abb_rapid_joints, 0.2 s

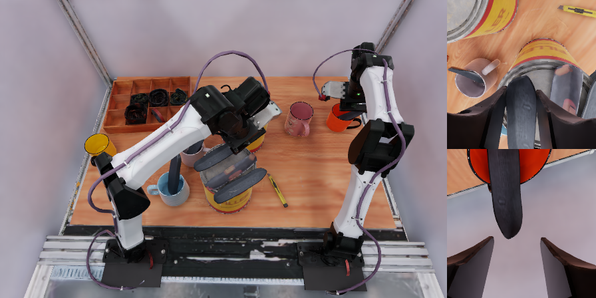R joints -9 128 129 -72 18 -93, 478 -471 165, 23 -34 -91, 95 -11 29, 56. L joints -53 108 120 -75 -6 6, 259 -12 243, 34 -31 -89, -83 -55 -13, 36. Camera -118 12 854, 51 2 -86, 2 -100 -2
T_ROB_R: MoveAbsJ [-9.2,128.4,129.0,-72.3,17.7,-92.9], vmax, fine, tool0;
T_ROB_R: g_MoveTo 56.0;
T_ROB_L: MoveAbsJ [-53.5,108.5,120.4,-74.6,-5.6,6.1], vmax, fine, tool0;
T_ROB_L: g_MoveTo 36.4;

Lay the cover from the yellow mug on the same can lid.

T_ROB_R: MoveAbsJ [-8.8,133.0,132.1,-75.1,18.5,-87.9], vmax, fine, tool0;
T_ROB_R: g_MoveTo 57.7;
T_ROB_L: MoveAbsJ [-54.0,105.5,115.0,-69.4,-5.9,5.0], vmax, fine, tool0;
T_ROB_L: g_MoveTo 0.0;
